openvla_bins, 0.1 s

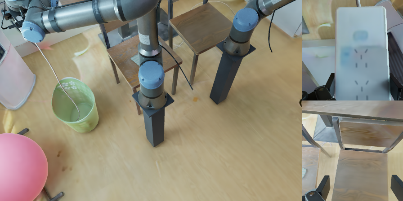R 315 -808 1312, -24 15 96, 80 -53 28, 88. L -598 -393 1167, -35 0 94, -85 42 -32, 75. Camera 1289, -4 -51 -86

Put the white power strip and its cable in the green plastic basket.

128 128 128 128 128 128 255 136 136 140 133 131 128 100
